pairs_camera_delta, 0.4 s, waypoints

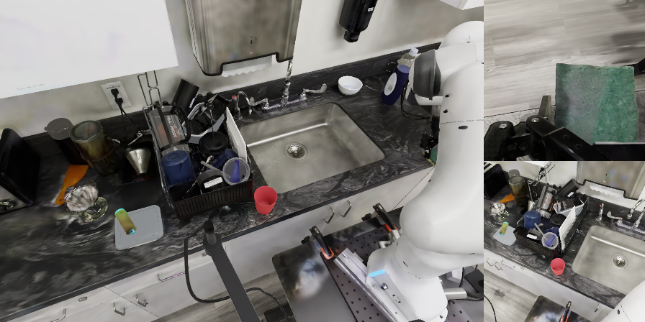R 788 -17 1026, 10 93 34, -98 15 -12, 88. Camera 810, 0 -63 -78

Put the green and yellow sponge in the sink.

position x=+2 y=+1 z=+6 rotation rx=+0.0 ry=+0.1 rz=-0.1
